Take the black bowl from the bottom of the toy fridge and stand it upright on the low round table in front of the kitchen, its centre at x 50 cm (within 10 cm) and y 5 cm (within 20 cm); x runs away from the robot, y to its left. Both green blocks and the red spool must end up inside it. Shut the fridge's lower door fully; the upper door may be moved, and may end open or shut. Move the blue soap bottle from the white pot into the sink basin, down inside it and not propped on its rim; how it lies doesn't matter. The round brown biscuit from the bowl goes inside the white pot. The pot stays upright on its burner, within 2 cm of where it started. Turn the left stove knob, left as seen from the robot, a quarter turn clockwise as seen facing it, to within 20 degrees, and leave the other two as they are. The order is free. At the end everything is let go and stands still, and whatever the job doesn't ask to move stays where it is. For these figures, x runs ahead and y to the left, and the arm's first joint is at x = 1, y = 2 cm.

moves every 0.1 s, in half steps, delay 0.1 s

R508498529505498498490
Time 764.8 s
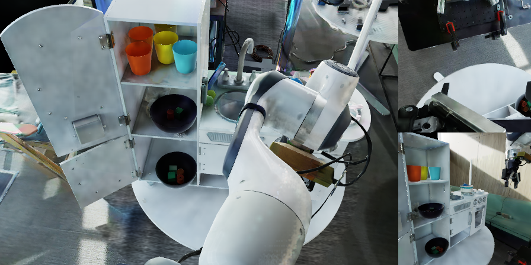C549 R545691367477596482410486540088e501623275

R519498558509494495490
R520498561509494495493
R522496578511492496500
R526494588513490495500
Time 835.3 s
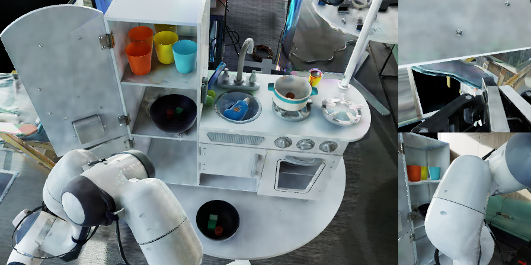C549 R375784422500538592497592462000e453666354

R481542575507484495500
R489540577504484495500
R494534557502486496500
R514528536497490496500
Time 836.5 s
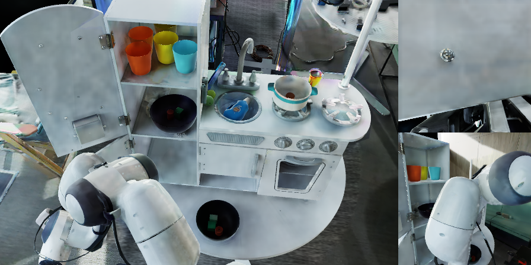C549 R384794432494529595502596471000e452673358

R563484415494506499500
R578484422494508499500
R583486425494510499500
R594488425494510499500
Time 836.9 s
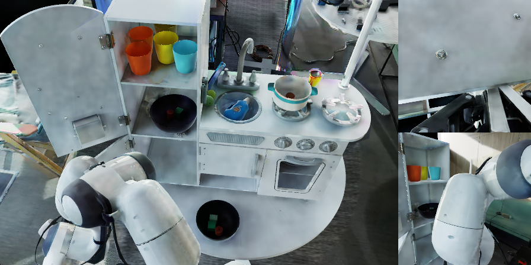C549 R390793422496529596501596471000e452669356

R598486425494510499500
R605486424494512499500
R589484436494510499500
R592484442494510499500
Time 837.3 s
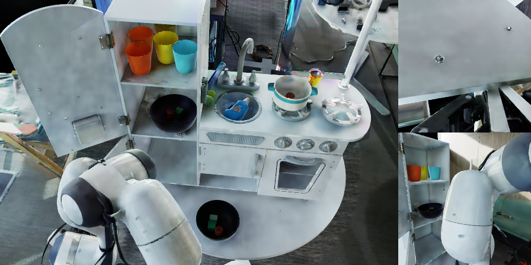C549 R401794415500529596500596471000e453666354

R597484447494510499500
R608484448494510499500
R596486453492510498500
R601486460492510498500
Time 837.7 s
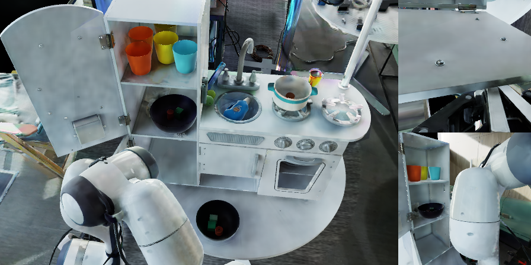C549 R412793410504529596498596471000e454662353

R607486467494512499500
R617484470494512499500
R604486473494510499500
R606486478494510499500
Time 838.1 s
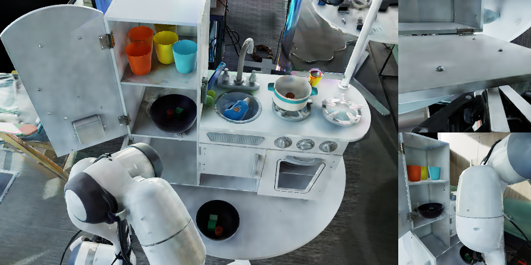C549 R424793408508529595497596471000e457660354

R606484483494510499500
R613484488494510499500
R596486489494508499500
R596486495496504500500
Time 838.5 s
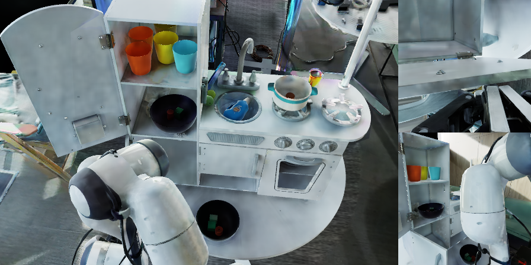C549 R438793408513529595496596471000e460657355

R595488501
R603488508
R589488505493500501500
R588488511493500501500
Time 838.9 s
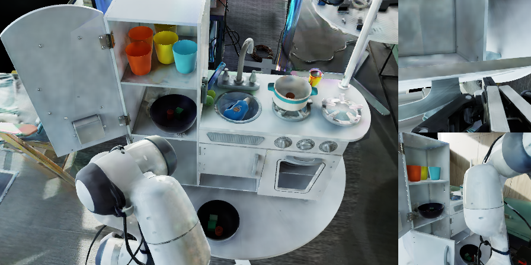C549 R450793411514529595496596472000e464656356

R585490517493498501500
R591492524491498500500
R579496516491500500500
R576496521488500501500
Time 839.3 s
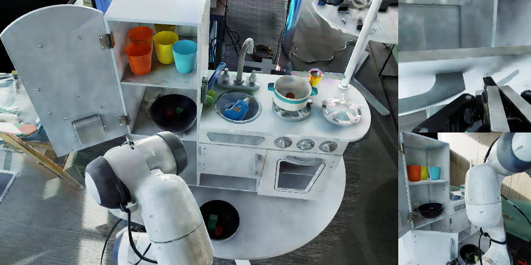C549 R461792418513527595496596473000e469655359

R573498529488500501500
R576498537488500501500
R566498530488500501500
R560500536488502503500
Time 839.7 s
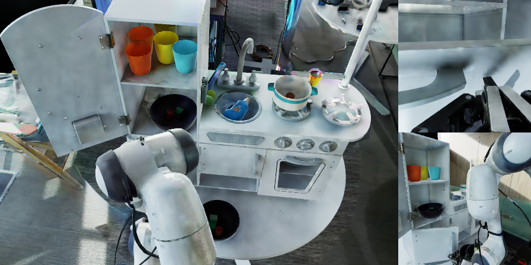C549 R471791425512527596497596473000e474654361

R556502545488500503500
R550502549489500504500
R550504558490500502500e526488501
R547506558490502502500e519492502
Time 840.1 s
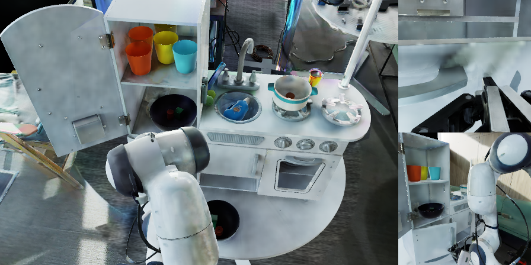C549 R479791434511527596497596473000e479653363

R532508540490502502500
R522510533488500501500
R514516527488500501500
R512518517488500501500
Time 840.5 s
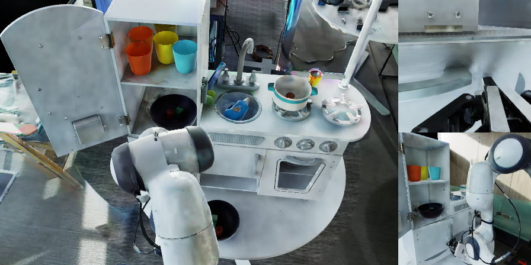C549 R484789444512527596497596473000e481653363

R515520516488500501500e494504499
R514522513488500501500e489504499
R511522510488500501500
R504522500490500502500
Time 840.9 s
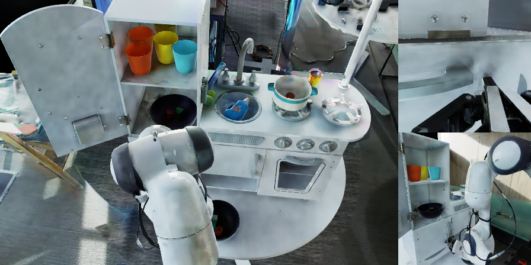C549 R486789449511527596497596473000e480654364

R504522497489500504500
R505522498489500504500
R507520503490502502500e486504497
R509518509490502502500e482506496
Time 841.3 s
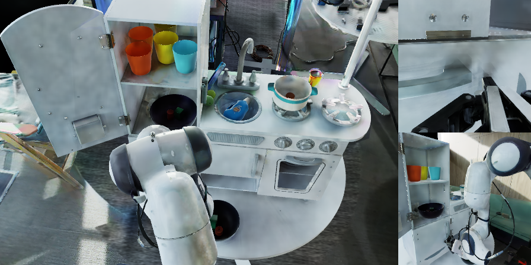C549 R486789451511528595497596472000e479654364

R509516513491502500500
R509516513493502501500
R509514513493504501500
R509514513493504501500
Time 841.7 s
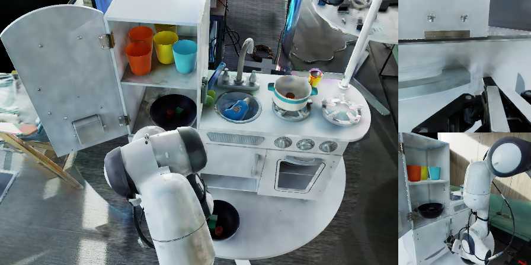C549 R486790451510529595497596471000e477654363

R509514513493504501500
R509512513495504502500
R509512513495504502500
R509512513495504502500
R509512513495504502500
R509512513495504502500
R509512513495504502500
R509512513495504502500
R509512513493504501500
R509512513493504501500
R527500491495502491525
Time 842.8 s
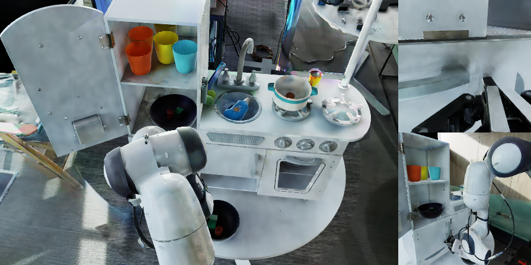C549 R486790451510529595497596471000e477655363

R543488467501498480525
R542486469501500480521
R551474449503498475512
R555466433503496470500e484474470
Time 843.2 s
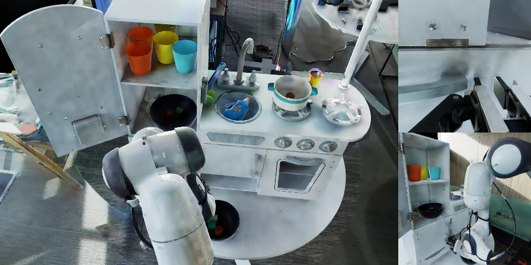C549 R489790449510528595502596471022e476655362

R563452420505496467500e478466463
R567444412505494462500
R566442405504494460500
R561448410500496462500
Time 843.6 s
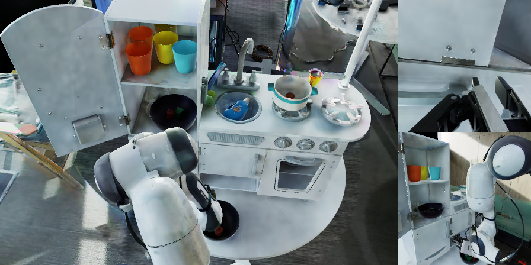C549 R497786442511522597518595477024e472654360

R570446416499498460500
R575442423500498453500e489462459
R581436433498498448500e485464457
R582434440498498445500
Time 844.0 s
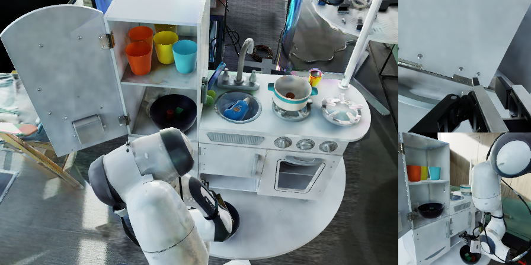C549 R507778435513516598538590481024e470652357

R582436451498500445500
R584438459496500445500e483476465
R587440467496502445500e478484467
R587440471496502445500
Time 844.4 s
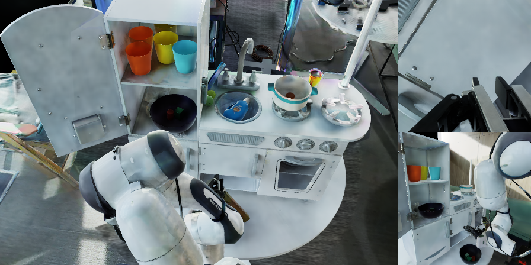C549 R519768432515509598561577484024e466650353

R584448474494502444500
R587454476494502444500e451528483
R590456475494504444500e439546488
R589458477494502444500
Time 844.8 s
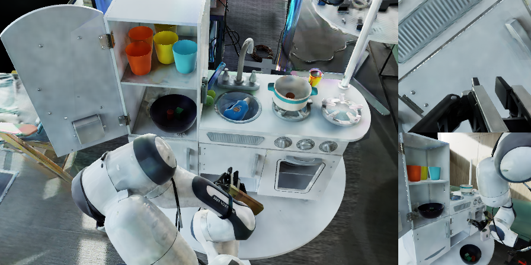C549 R531757432517504599580559484024e461651350

R588462478494502444500
R593460478495502442500e430596506
R596460480495504442500e434610512
R595458482495504442500
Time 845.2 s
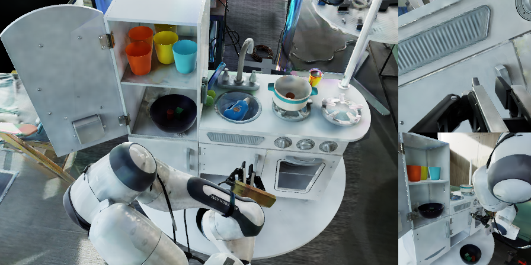C549 R543749432517498599592536485024e453660350

R592460485496504445500
R593460487497504447500e461634526
R587468486498506459500e471628524
R582476486497506470500
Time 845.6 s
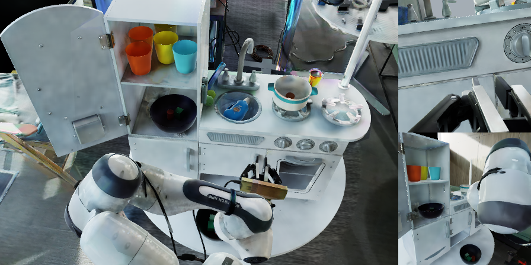C549 R553741433514495599598511486024e446674352

R571484486498506481500
R568488484500508491500e492598516
R564490482500510496500e494590513
R556496481500510500500
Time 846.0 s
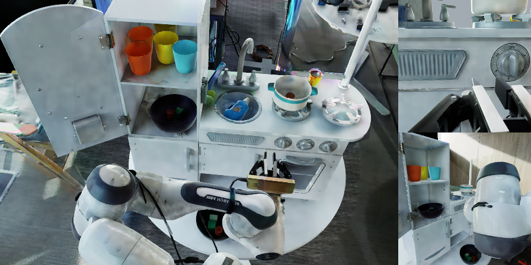C549 R559737434512494599599500488024e443687354

R553500479500510500500
R551498478500512500500e502554505
R553494479501512503500e505544507
R555494478501514503500
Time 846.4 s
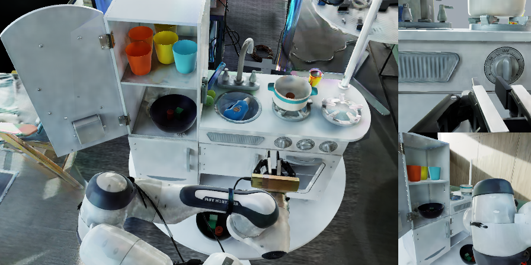C549 R562736435511494599599499489024e442696354

R555494478501514503500
R552496476501514503500
R549500477503514504500
R547502476503514504500
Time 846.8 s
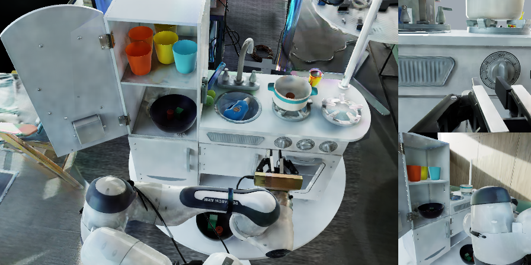C549 R563735435510495599599499490024e442701354

R545504475503516504500
R545504475503516504500
R546504473503516504500
R538504476503514504500
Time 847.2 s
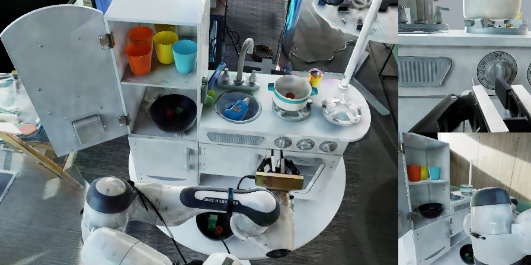C549 R565734435512495599599499488024e443702354

R526504484503510504500
R510506489
R500506496
R494504499
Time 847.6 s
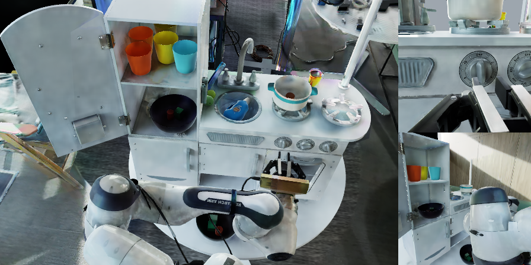C549 R570735432517494598599500483024e444701356

R494502499
R496500500
R496500500
hold
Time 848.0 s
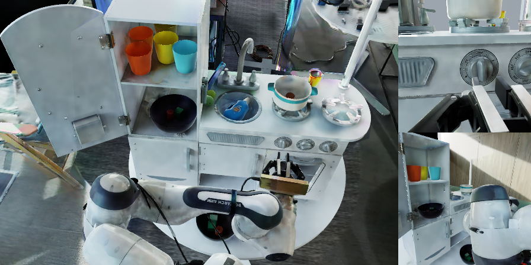C549 R569735432517494598599502483024e444700356

hold
hold
hold
hold
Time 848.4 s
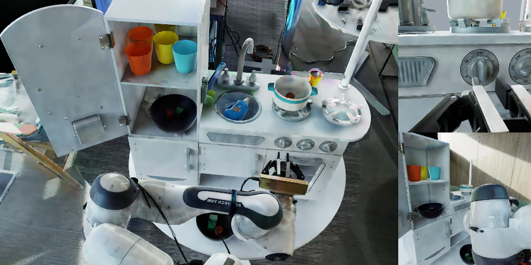C549 R569735432517494598599501483024e444700356

R502496510501500489500
R503494521502500479500
R506494538502500479500
R509496555501500480500
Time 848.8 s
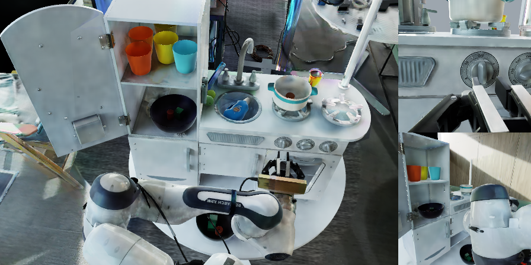C549 R569734433517492598598496482024e444700356

R510498552499498488500
R515496543499498493500e517514519
R519494529e517510519
R519494520
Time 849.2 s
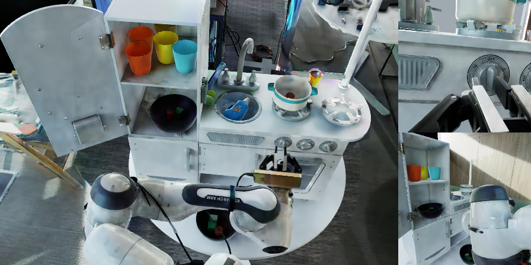C549 R568734439517490598598491483024e444700356

R516496517
R513496515
R512498512
R512498512
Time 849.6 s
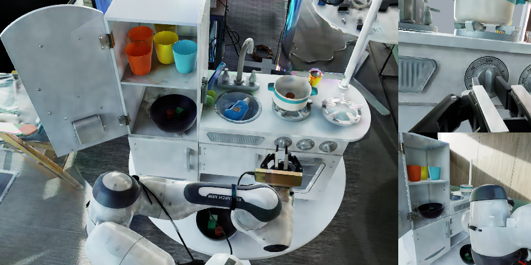C549 R569734440517489598598490482024e445700358

R511500510496500498476
R507502508496500498476
R503502504498500499479
R497504501498498499488
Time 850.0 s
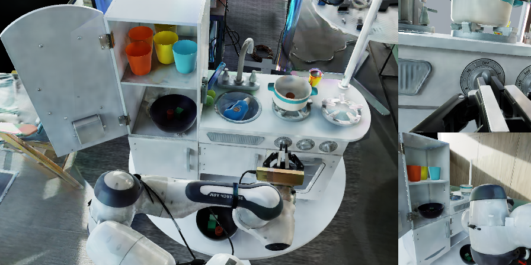C549 R571733440517490598598490482011e446700358

R495504502498498499490
R495504502498498499490
R495504502498498499490
R495504502
R495504502
R495504502
R495504502
R495504502500496509490
R495504502501496521490
R495504502504494538490
R495504502508492553490
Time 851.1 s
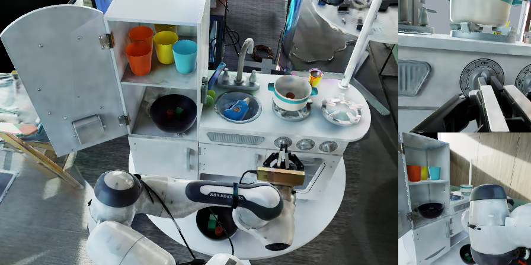C549 R571733440517490598598493482010e446700358

R495504502512490572490e515460514
R495504502515488589490e521452517
R495502502517486606490
R495502502520484619490
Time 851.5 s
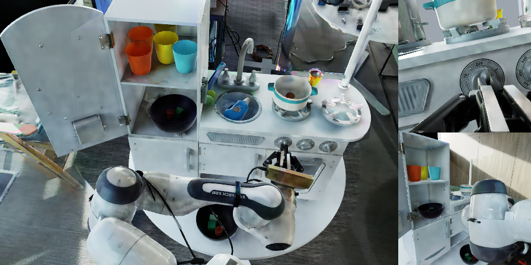C549 R571733440518490598595526485010e448696360

R495502502520484628491e539420521
R492502503522484633491e530438517
R492500503521486626491
R492500503520486619491
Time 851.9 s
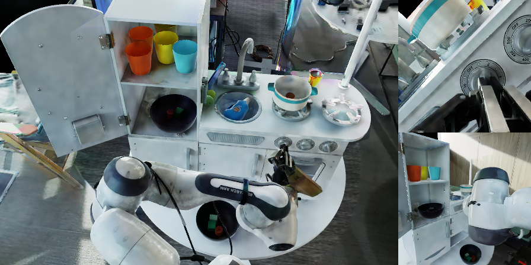C549 R571734440517491598565576495009e451689362

R492500503518488600491e511484505
R492498503516488586491e509490504
R492498503513490569491
R492498503512492557491
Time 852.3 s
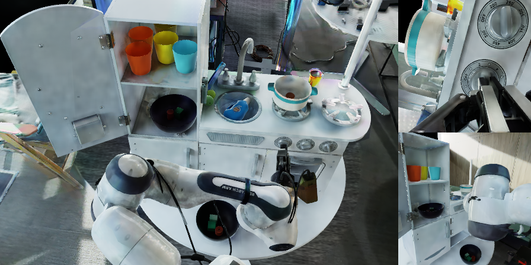C549 R571734440518492598522597504009e453687363

R491498500510492538517e499508502
R492498498508494524517e496516500
R490498484506496514517
R488502470505496509508
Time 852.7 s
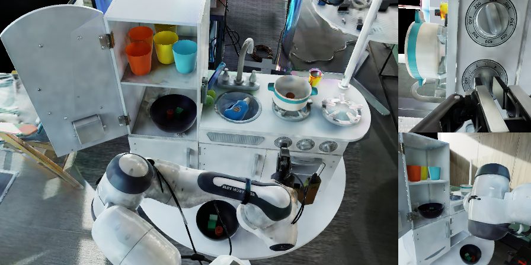C549 R571733440518492598505600507023e453686363

R485496457504496506540
R480492450503494504540e475526483
R477490451503494504540e472526480
R472482447501494503540
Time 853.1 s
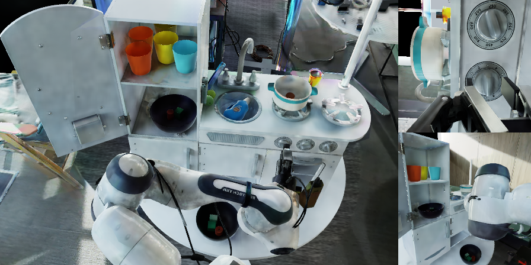C549 R572732436518491598503600508043e452686362

R470474443501494503540
R472476453502494501532
R475478465502494501523
R478484481502494501514
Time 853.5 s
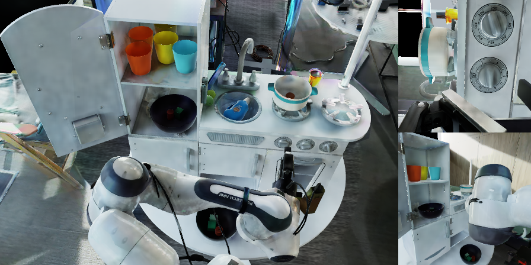C549 R571731430518492598503600508078e450687360

R481486489504494502505
R483488489504494502500
R483488489504494502500
R485492490
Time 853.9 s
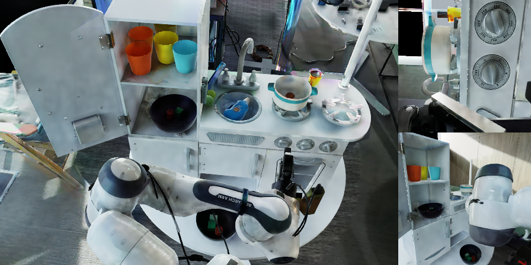C549 R570730429518491598502600508088e449687360

R488496492
R493500497
R496502498
R500504500
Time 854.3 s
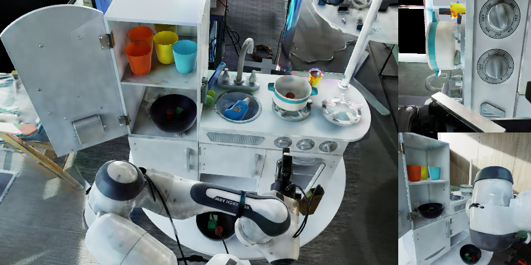C549 R568728428516491598502600509088e448689359

R502504501
R502504501
R502504501
R502504501
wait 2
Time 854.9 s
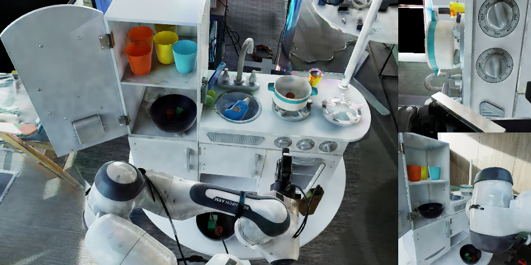C549 R568729428516491598502600509088e447689358

hold
hold
hold
hold
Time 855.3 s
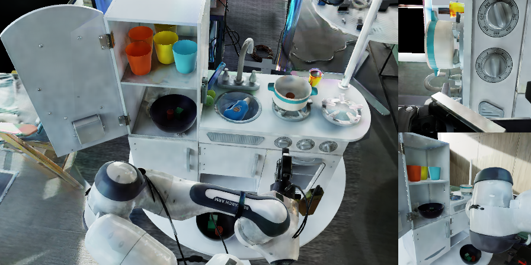C549 R568729428516491598502600509088e447689358

hold
hold
hold
hold
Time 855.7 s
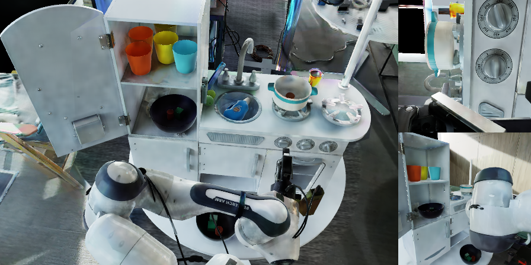C549 R568729428516491598502600509088e448689359

hold
hold
hold
hold
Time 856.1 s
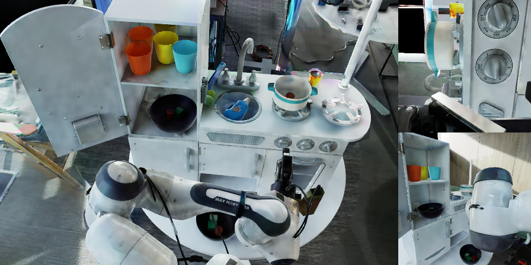C549 R568729428516491598502600509088e448689359

done
